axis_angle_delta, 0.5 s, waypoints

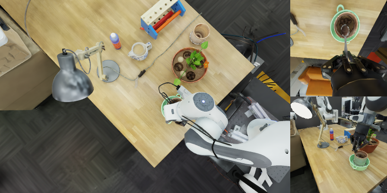R 457 277 173, 2 28 -96, -100 2 -2, 17. Camera 578 331 1051, 6 -7 -100, -77 -64 0

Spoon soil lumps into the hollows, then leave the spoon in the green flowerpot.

position: 0.3 -0.6 -0.7; rotation: -0.82 0.47 -0.31 2.0; gripper: 0.0
